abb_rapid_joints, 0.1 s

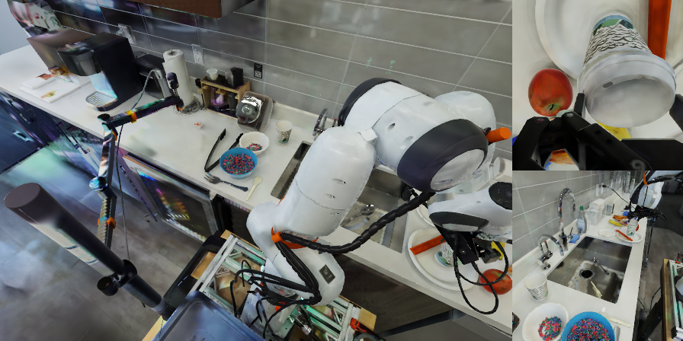R joints -21 16 -24 -134 35 171 -27, 399 -463 317, 27 -31 -91, 76 65 1, 82. Camera -223 -43 1052, 55 34 -76, 52 -86 0
MoveAbsJ [-21.2,15.9,-23.9,-133.7,34.9,171.5,-27.0], vmax, fine, tool0;
g_MoveTo 82.3;

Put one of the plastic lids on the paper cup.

MoveAbsJ [-22.7,16.9,-21.8,-133.5,37.0,173.7,-28.8], vmax, fine, tool0;
g_MoveTo 71.8;
